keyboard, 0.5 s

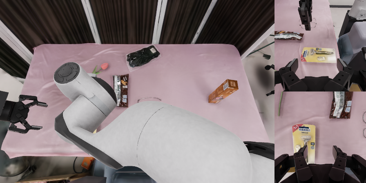R -175 675 204, 0 100 0, 100 0 -2, 55. L -378 636 163, 77 64 0, 0 -1 -100, 85. Camera 866, 2 92 40, 100 -2 0

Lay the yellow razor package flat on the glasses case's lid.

R> r1
